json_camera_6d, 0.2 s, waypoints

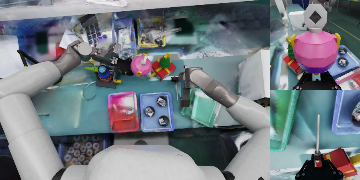R 242 -61 850, 2 -5 100, -100 0 2, 17. L 13 -96 729, 91 33 25, -27 93 -25, 20. Camera 855, -4 -27 -96
{"right": {"position": [0.242, -0.061, 0.850], "rotation": [0.001, 0.999, 0.051, -1.000, 0.000, 0.023], "gripper": 0.017}, "left": {"position": [0.013, -0.096, 0.729], "rotation": [0.312, -0.161, -0.936, -0.265, 0.932, -0.248], "gripper": 0.020}}

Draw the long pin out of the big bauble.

{"right": {"position": [0.240, -0.059, 0.855], "rotation": [0.003, 0.999, 0.041, -0.999, 0.002, 0.034], "gripper": 0.000}, "left": {"position": [0.013, -0.096, 0.730], "rotation": [0.312, -0.162, -0.936, -0.263, 0.932, -0.249], "gripper": 0.000}}
